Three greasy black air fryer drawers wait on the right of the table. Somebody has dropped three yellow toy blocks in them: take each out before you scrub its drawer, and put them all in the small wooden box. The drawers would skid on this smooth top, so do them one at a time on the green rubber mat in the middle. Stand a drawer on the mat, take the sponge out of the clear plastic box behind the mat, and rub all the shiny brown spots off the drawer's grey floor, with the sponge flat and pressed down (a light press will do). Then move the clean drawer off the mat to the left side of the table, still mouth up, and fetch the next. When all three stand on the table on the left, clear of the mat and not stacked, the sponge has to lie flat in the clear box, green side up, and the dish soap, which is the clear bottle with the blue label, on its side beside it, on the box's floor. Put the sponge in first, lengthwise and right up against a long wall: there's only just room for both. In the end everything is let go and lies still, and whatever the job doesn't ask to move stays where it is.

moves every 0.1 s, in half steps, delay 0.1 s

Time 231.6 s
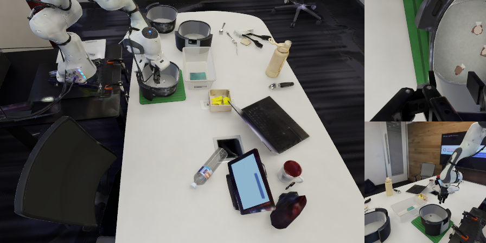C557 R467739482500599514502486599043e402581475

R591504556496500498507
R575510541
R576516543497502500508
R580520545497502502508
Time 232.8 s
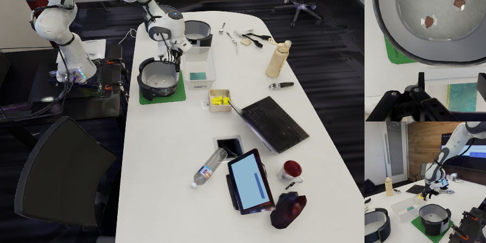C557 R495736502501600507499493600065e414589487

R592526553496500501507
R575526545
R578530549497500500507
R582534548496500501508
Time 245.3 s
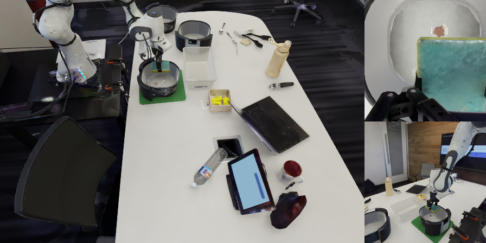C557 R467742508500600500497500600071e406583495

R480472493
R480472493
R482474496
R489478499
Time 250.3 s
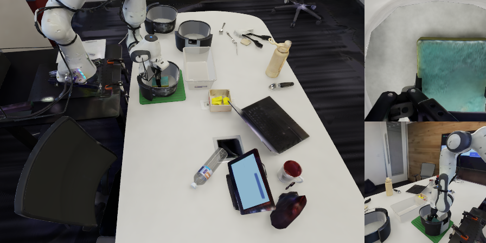C557 R462776509504600500495500600071e429609503

R468504492497502510490
R496506472497504512490
R521508456495504516490
R525520460495502514490
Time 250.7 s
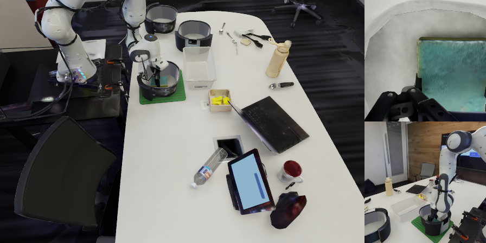C557 R462776509501600500495500600071e429609503

R524532466496502508490
R525534490
R522534516
R530532532
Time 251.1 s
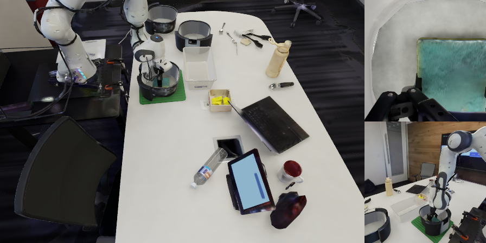C557 R465776507497600498497501600071e429609501

R539530548
R546532563
R549532573
R534532557
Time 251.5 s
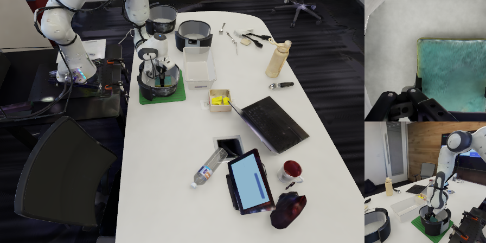C557 R469776510496600498495502600070e429609502

R521532540
R498518507
R480502480
R458504462504504499490
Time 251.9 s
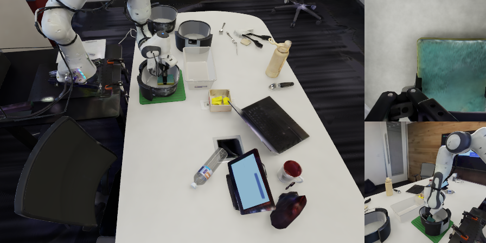C557 R472777514496600498494502600070e429610504

R436506446506504501490
R440518445506504501490
R448532449
R473532458
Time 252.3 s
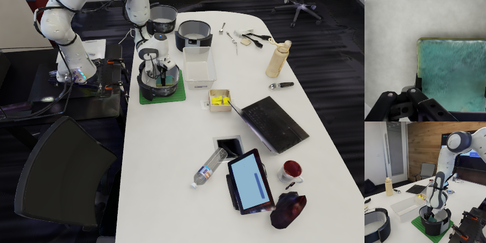C557 R470776511498600501497499600070e430610500

R491532456
R508530451
R523530444
R535530438
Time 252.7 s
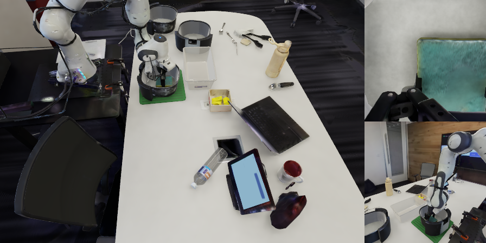C557 R470777510497600502497498600070e430610497

R547530433
R539532442
R526534455
R491518482
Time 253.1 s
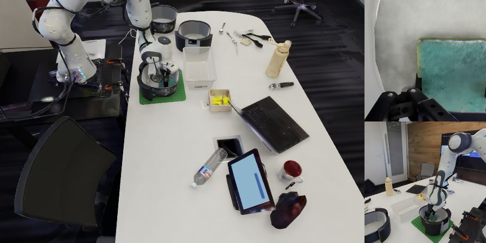C557 R475776504496600502498498600070e431611494

R466502498
R440504514
R414506526
R411506528
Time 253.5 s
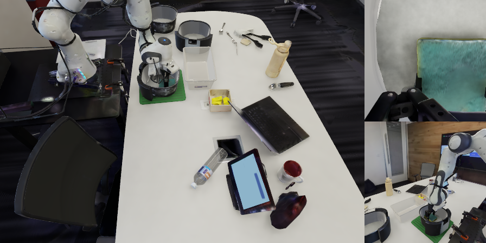C557 R474776505497600502497498600070e431611494

R423520521
R445532507
R473532491
R491530482
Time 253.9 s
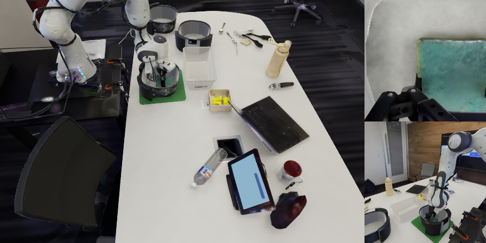C557 R470777508498600502495498600070e430610497

R506530472
R520528464
R537528456
R549528449
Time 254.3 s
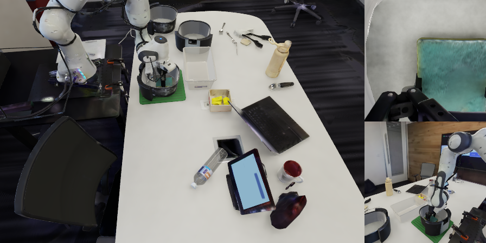C557 R470777507496600502496498600070e430610496

R545530453
R532532460
R495492484
R467452503
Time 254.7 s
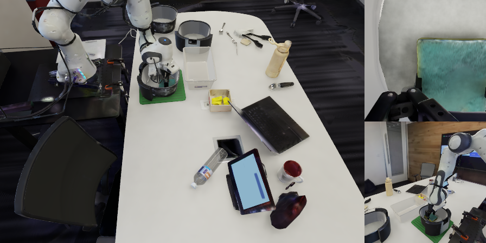C557 R475777503496600502498498600070e430610493

R451410512
R440368521498496497490
R446336529497496492490
R455364520496498495490
